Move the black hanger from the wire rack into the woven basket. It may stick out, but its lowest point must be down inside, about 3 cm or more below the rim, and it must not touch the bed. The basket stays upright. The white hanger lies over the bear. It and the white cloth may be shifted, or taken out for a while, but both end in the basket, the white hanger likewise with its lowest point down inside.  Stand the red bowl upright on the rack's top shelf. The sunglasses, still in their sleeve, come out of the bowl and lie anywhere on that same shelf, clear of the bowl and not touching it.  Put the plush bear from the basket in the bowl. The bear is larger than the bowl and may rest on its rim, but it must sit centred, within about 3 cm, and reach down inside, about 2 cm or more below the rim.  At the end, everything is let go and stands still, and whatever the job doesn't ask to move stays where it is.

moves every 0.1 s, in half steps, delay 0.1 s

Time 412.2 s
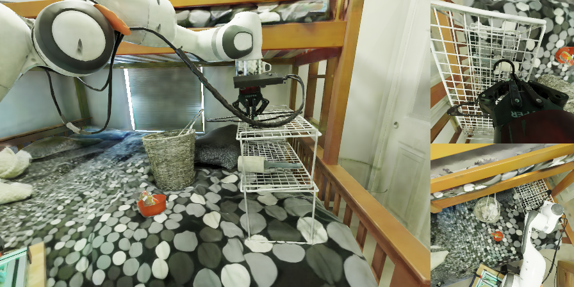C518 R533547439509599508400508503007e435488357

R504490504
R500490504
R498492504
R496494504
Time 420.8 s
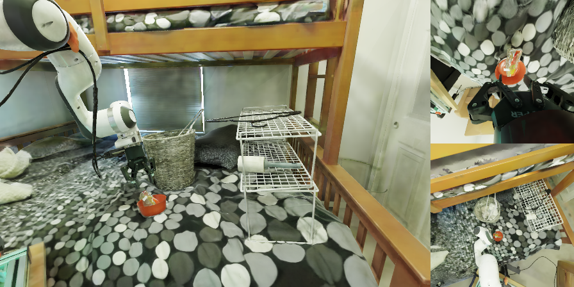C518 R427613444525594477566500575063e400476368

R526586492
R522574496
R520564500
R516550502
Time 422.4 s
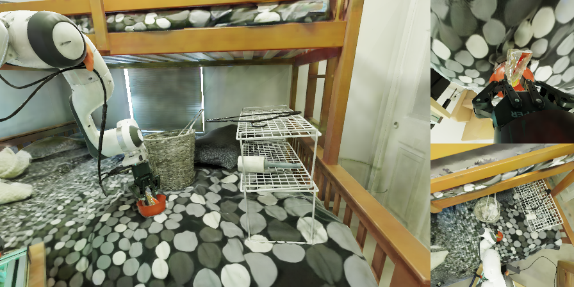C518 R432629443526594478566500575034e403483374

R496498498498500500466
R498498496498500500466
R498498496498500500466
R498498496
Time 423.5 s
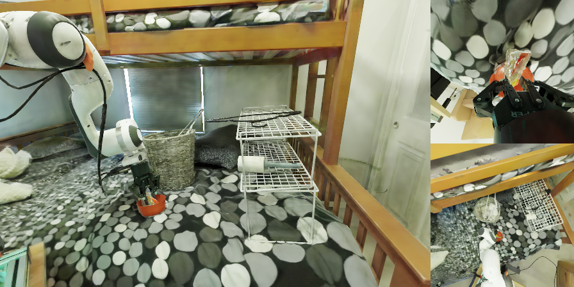C518 R432628442526594477566500575034e402482374

R500402498
R498358500
R508324498502492502490
R520306494502484500490
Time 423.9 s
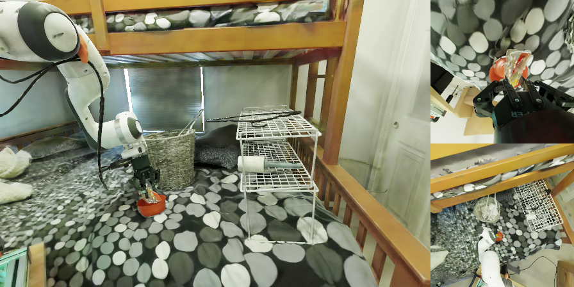C518 R433615444528593476566499575034e400477369

R546310487500472498490
R564322479498464496490
R588340475496454492490
R608354476494446488490
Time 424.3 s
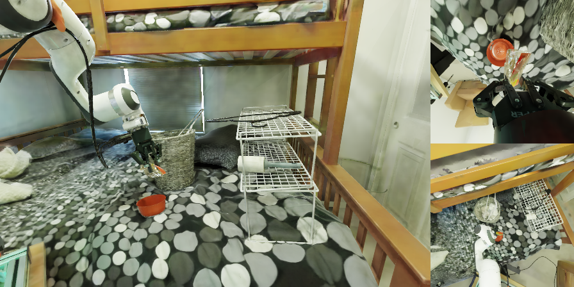C518 R441587446534592481554497584034e397467357

R622362476494440486490
R626366478494438484490
R626366482494436484490
R624366486496436482490
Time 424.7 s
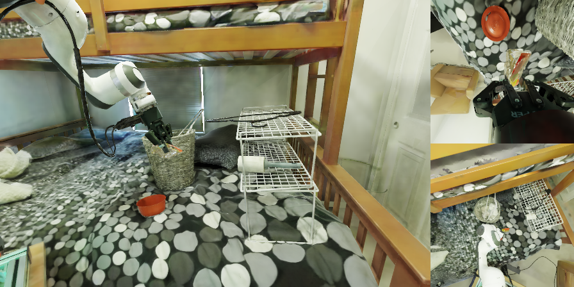C518 R460567444545588489529498596034e396461347

R624366488496434482490
R624368490496434482490
R630374492496436482490
R636380492496440482490
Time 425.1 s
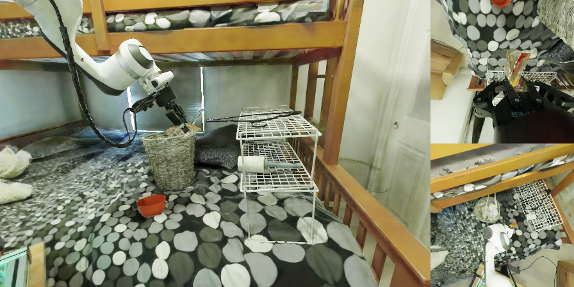C518 R479547444554584502499498600034e396458339

R646392498496446482490
R656404504496452484490
R664422512496460488490
R672438521498466492490
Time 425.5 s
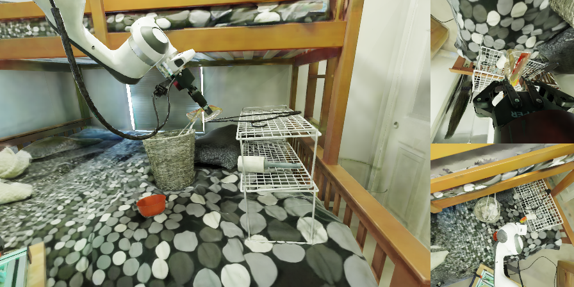C518 R501531442559580513476501597034e399458337

R682460529498474494490
R690476535500480494490
R697492539500486496490
R701498541502490496490
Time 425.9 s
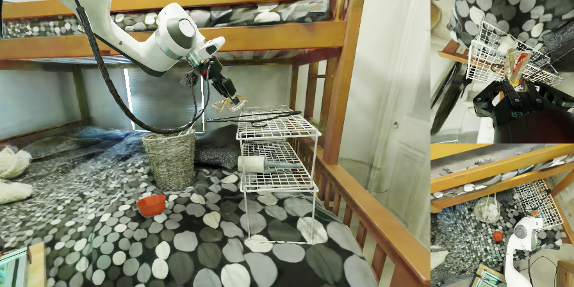C518 R525526442558579517468503595034e409463343

R699502541502492496490
R695504539502494498490
R668522532500494498490
R642540530
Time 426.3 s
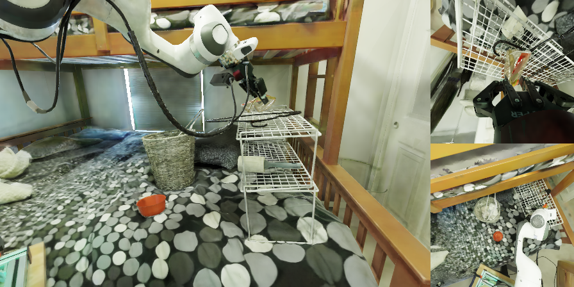C518 R550527445559579518467504594034e424475352

R596558525
R560566521
R536556515
R522540510504496498490
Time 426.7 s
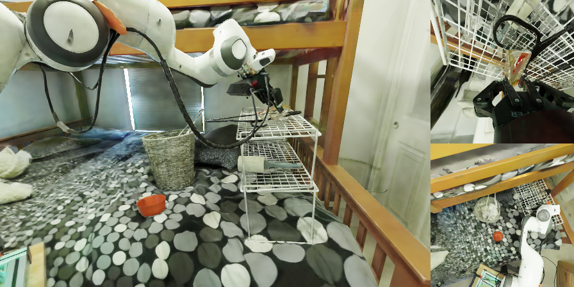C518 R560538448558579517466505594034e432486357

R518516504506496498490
R516504502506496498490
R516502500506496498490
R516502500506496498490
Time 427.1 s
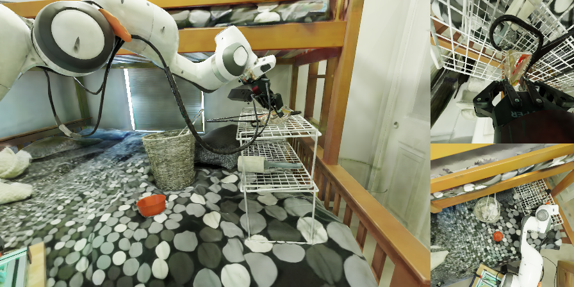C518 R561539448558579517466505594034e434488358

R516504500
R514504500
R512504498
R508504498
R504504498
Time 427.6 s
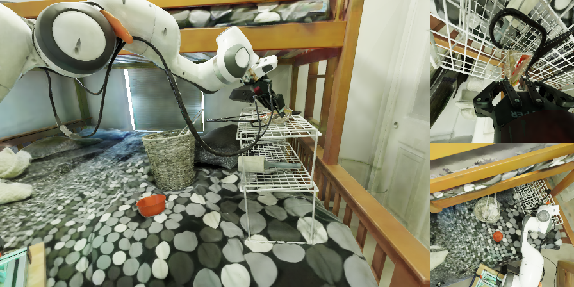C518 R563539448559578520465503594034e434488357

hold
hold
hold
hold
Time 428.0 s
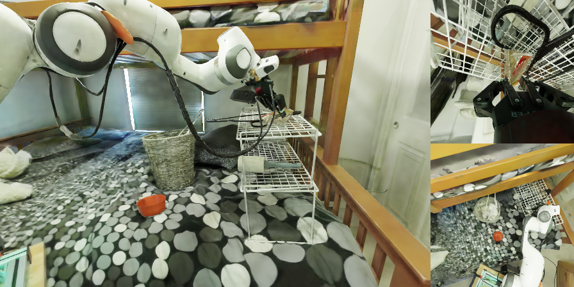C518 R563540448559578521464502593034e435489357

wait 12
R498502500498502500517
R498500500498502500517
R498502500498502500517
R500498498500502500509
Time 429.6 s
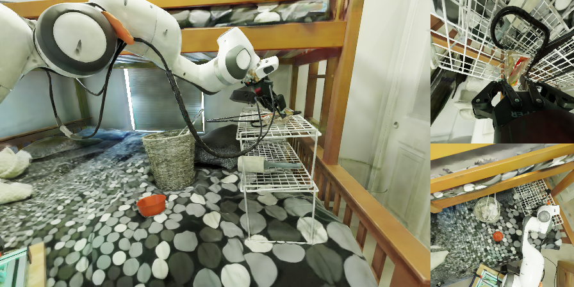C518 R562541449558579520464503593051e435489357

R502466496
R504436494
R486398490498496500494
R466368486496490502494
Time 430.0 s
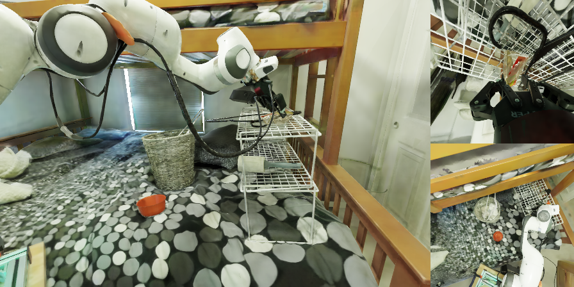C518 R562537449559578520464503593049e434487357

R412394477490472506500
R366430468488458510500
R331474456484446514500
R309502441482442516500
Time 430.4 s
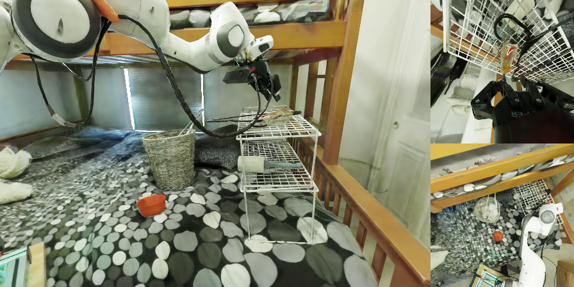C518 R550524449552581526449505586045e427478351

R301510433482440514500
R299512429482438510500
R301512429482438508500
R303514429484440506500
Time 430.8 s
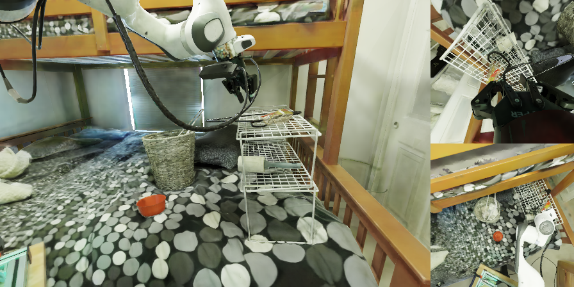C518 R523527444535588532425506566045e414464340

R311526431484446506500
R315536433486450504500
R325556435486458504500
R335570440488464502500
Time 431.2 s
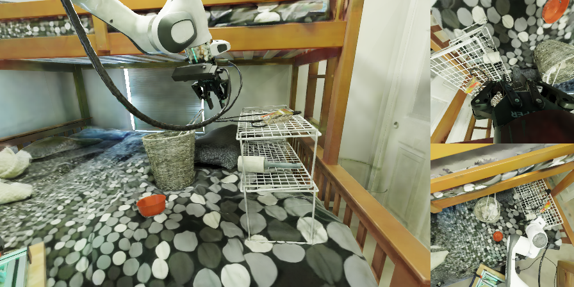C518 R496533438522592533410505544045e400457331

R351588446492472500500
R363600456496480496500
R377612464500488494500
R386618468502492492500
